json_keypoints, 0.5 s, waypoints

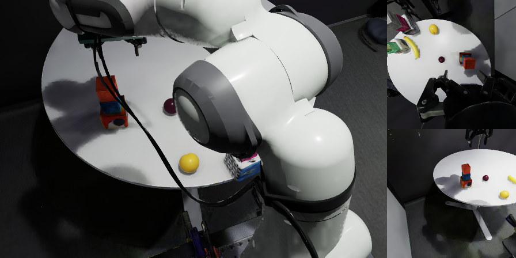R 629 153 315, 1 -2 -100, 26 96 -2, 88. Camera -75 213 1025, 50 -19 -84, -35 -94 0
{"arm": {"points": [627.5, 155.6, 435.2, 614.4, 100.4, 316.4, 643.0, 204.8, 314.1]}}

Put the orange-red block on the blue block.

{"arm": {"points": [575.3, 117.9, 471.9, 561.6, 66.5, 351.4, 588.8, 171.2, 352.3]}}
